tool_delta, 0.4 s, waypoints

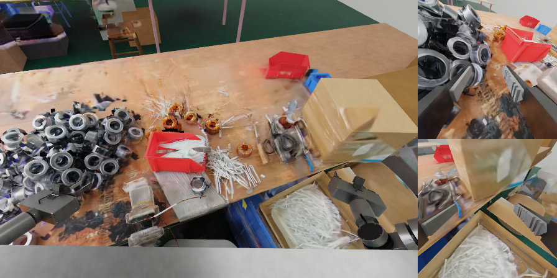R 564 686 342, 40 48 78, 89 0 -46, 78. L -416 671 294, 35 46 82, 94 -23 -27, 42. Base. Camera 809, 3 80 60, 100 -4 0

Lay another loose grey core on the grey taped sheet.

R500500500 L371410359531466495499 B500500500
